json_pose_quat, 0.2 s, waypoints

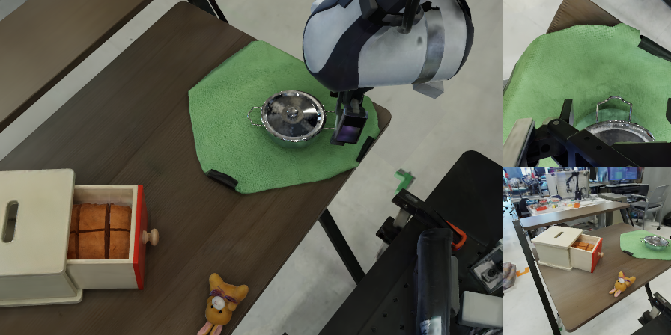R 524 -182 34, 10 9 -99, -62 78 1, 88. Camera 236 332 816, 35 -39 -85, -74 -67 0
{"arm": {"position": [0.524, -0.182, 0.034], "rotation": [0.062, -0.330, 0.942, 0.028], "gripper": 0.088}}

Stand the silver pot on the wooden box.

{"arm": {"position": [0.528, -0.183, 0.024], "rotation": [0.065, -0.333, 0.941, 0.023]}}
